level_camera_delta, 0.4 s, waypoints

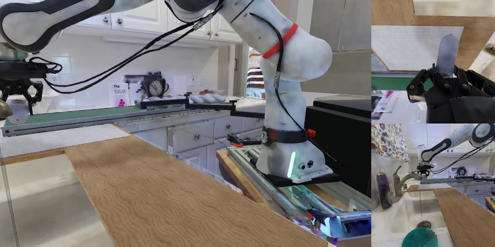R -512 116 664, -20 94 27, -80 1 -60, 57. Camera 237, 0 22 97, 100 0 0

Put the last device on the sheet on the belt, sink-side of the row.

R505494572500500500460
